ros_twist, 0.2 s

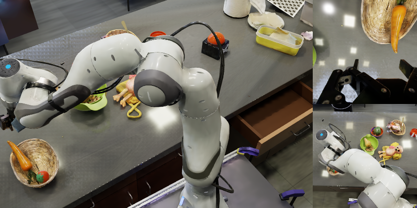R 492 461 169, 29 7 -96, -24 97 0, 88. Camera -443 454 1118, 58 -35 -73, -52 -85 0

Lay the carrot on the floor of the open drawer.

twist: {linear: {x: -0.050, y: 0.060, z: 0.002}, angular: {x: 0.00, y: 0.00, z: 0.00}}
gripper: {position: 0.088}
